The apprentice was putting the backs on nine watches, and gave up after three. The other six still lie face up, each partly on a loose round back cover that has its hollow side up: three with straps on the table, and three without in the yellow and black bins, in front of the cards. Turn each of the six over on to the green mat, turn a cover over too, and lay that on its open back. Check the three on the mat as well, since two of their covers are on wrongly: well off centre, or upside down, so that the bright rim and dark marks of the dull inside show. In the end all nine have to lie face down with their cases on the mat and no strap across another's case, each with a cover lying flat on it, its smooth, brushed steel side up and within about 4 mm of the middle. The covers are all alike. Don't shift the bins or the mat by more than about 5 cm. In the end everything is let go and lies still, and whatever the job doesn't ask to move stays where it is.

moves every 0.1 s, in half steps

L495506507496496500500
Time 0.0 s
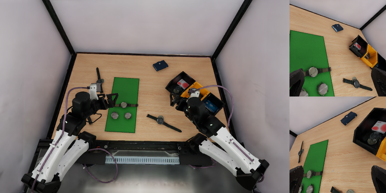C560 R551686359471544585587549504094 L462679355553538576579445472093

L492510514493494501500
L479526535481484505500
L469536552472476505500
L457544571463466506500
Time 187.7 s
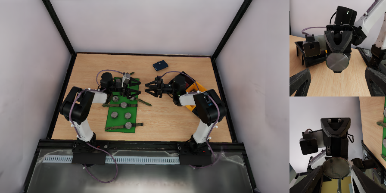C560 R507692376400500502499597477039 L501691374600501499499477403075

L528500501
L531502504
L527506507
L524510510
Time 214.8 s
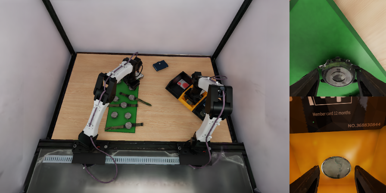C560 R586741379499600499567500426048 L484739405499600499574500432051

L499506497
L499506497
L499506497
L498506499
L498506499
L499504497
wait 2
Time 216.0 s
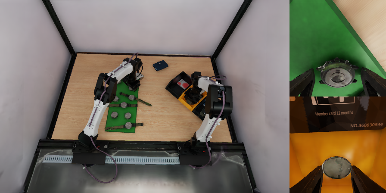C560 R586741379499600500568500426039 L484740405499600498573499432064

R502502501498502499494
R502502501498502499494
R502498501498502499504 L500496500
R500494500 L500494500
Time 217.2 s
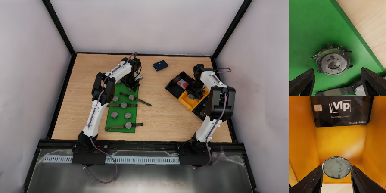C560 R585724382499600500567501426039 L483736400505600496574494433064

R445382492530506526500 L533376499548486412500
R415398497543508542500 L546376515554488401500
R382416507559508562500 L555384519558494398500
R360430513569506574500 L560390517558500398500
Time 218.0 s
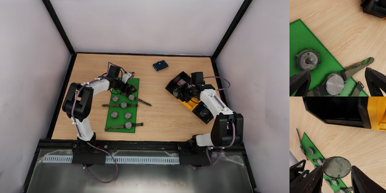C560 R553712379449576540547563439039 L488721393570566526561463430075

R334398554573456596500 L547352496572538415500
R335388548571446595500 L540352487573544420500
R337384542569432590500 L536352476576552428500
R339384532565424584500 L531354467577558435500
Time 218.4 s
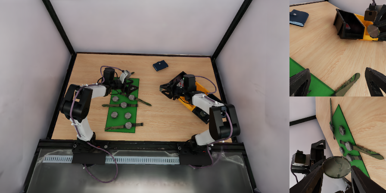C560 R530708386417541538526589462039 L493709393591532527537467413075

R353384519564420575500 L531372461573562444500
R366380509564420566500 L529396451567562454500
R400374506561434552500 L531418452553552466500
R433378500557448541500 L531424457548542474500
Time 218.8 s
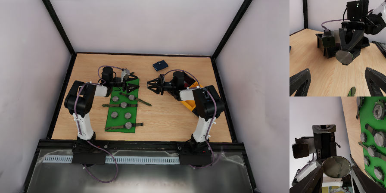C560 R510703389401511513509598481039 L498700391599508510511483402075

R470400489543466527500 L529430467538528481500
R489426491533480518500 L528442475530520486500
R498446490523488512500 L522458479521514491500
R500456496520492509500 L513468484516510494500
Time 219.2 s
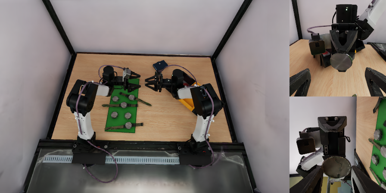C560 R507696388400503504503600491039 L501695389600503503503492400075

R499462497517494507500 L508472486513508495500
R499466497516494504500 L505472487510506496500
R500470500514496504500 L505474487510506496500
R499476502512498503500 L505474487510506496500
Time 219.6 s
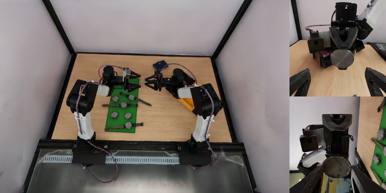C560 R507694388400501502501600495039 L501694389600502502502493400075

R502482501507500503500 L506476490510506496500
R502488501506500502500 L506478492508504497500
R502490501 L502482494505502498500
R502494501 L499488497
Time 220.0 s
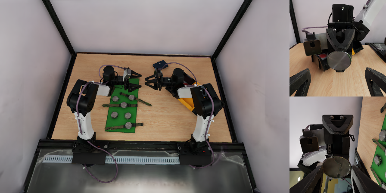C560 R506692388400500501500600498039 L502693388600501500500496400075

R502496501 L498490499
R502496501 L498490499
R502496501 L498492499
R502496501 L498492499
R502496501 L498496499
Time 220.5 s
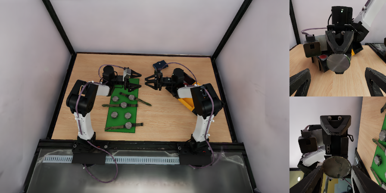C560 R506692388400500501500600498039 L502691387600500500500497400075

R500496500
L499504502
L499506502
L499504502
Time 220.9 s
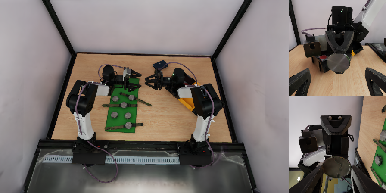C560 R507692388400500501500600499039 L502691387600500500500498400075

L499506502
L499504502
L499506502
L499504502
L499504502
L500504500
L504504500
L507502499
L516502498
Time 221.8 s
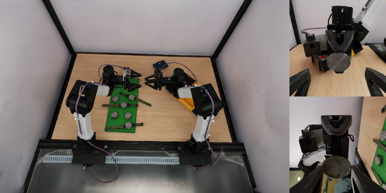C560 R507692388400500501500600498039 L502691387600500499499497400075

L527500498
L533498499
L534498501
L526498506
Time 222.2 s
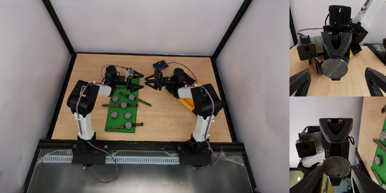C560 R507692388400500501500600498039 L506691386600501498498497400075

L518500508
L511502509
L508504508
L508504508
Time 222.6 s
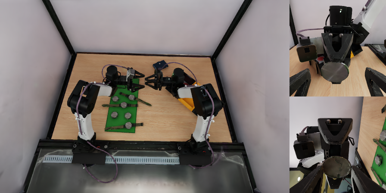C560 R507692388400500501500600498039 L507691386600501499499496400075

L508504508
L506504507
L507504505
L505508504
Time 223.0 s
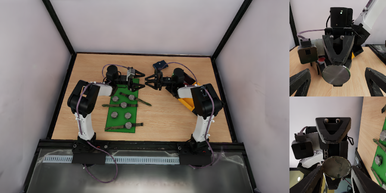C560 R507692388400500501500600498039 L507690387600500499499497400075

L503510503
L501510503
L499506502
hold
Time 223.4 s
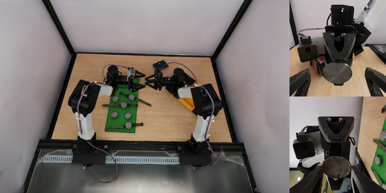C560 R507692388400500501500600498039 L508691387600501500500496400075

hold
hold
L500500500500500500460
L500500500500500500460
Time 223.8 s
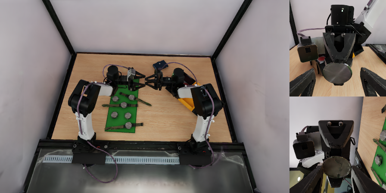C560 R507692388400500501500600498039 L508691387600501500500496400050

L498500499500500500471
L498500499500500500494
L499500497500502500495
L499500497500502500495
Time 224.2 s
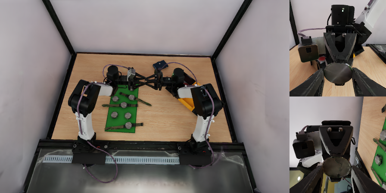C560 R507692387400500500500600498039 L508691387600501500500496400038

R501500503500502500528 L499500497500502500505
R501500503500502500528
R501500503500502500521
R500502500
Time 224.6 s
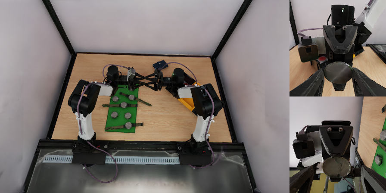C560 R507692387400500501500600498066 L508691387600501500500496400038

hold
hold
R506500500 L496500500
R511500500 L493500501
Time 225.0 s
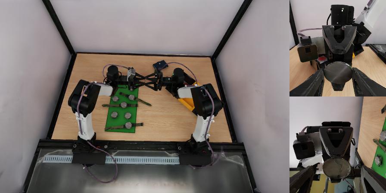C560 R507692388400500501500600498066 L508691387600501499499496400038

R528502496501502498500 L484500502500498500500
R544502494499504497500 L476502501497496501500
R576508484497520492500 L467510506489488506500
R597514476496534488500 L457520510480478511500
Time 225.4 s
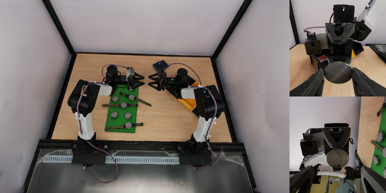C560 R514692388400502508501600496066 L506692388600502501501494400038

R620524462493554475500 L455534514467462523500
R634532461492570466500 L455538518456450532500
R644544461488580452500 L459544526452444543500
R651562461479582441500 L455560531445440553500
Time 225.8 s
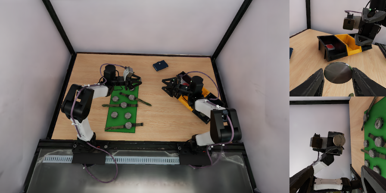C560 R534689381410513541512599495066 L500696391597516518522479405038

R655580461468578432486 L453580530441444564500
R660600454454574424486 L452580532442446571500
R662616444439564418491 L449574528445454579500
R663610438432556415500 L450572516447462584500
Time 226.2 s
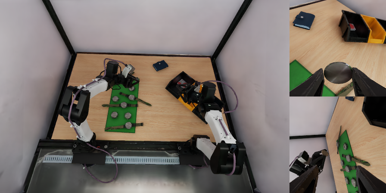C560 R558695376442545568536589472053 L495703398580550532552468421038

R664592434429544411500 L449580509447472590500
R665584426426534413500 L443600502444478598500
R665578417417520413500 L436612493441486603500
R666572416411510417500 L430606486442494608500
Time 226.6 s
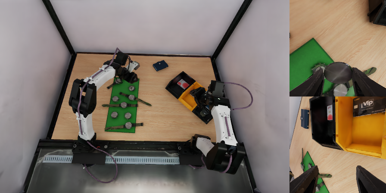C560 R582702370482580558555557439053 L491712404550583525571478433038

R651568418412500426500 L431594479448502604500
R637566423414494436500 L430586475453508597500
R603562435431490452500 L433580463460508579500
R578554453447490465500 L438570461467508562500
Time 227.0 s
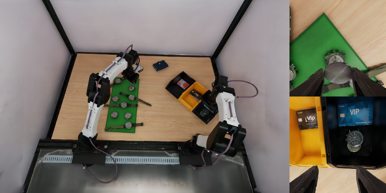C560 R601712361508597524564514424053 L486724406513599507575494434038

R547542470468490478500 L449550461478506543500
R529532484481492488500 L466528473487504527500
R515522491488494493500 L480512481493502517500
R508520492490496498500 L488504486495502511500
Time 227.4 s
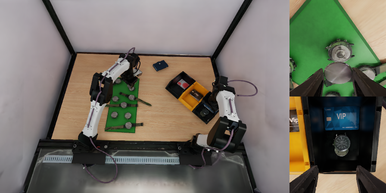C560 R606714360514597518566504425053 L482729404502600500574498433038

R506522492490496498500 L493504486496502509500
R504522491491496501500 L495504487497502507500
R503520493491496501500 L494504489497502507500
R501522492491498501500 L494504489495502507500
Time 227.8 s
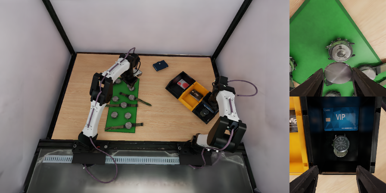C560 R606715359514598517567503426053 L481729403501600500574499433038

R501518492491498501500 L494504489496502505500
R500512494494498500500 L495504491
R502504496 L498502495
L499502497
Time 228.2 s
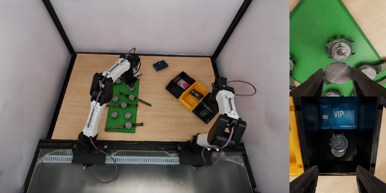C560 R606717359514598514568500426053 L481729403500600499574500432038

hold
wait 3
R500504500 L502504501
R502510501 L504506502
R505526504 L507514505
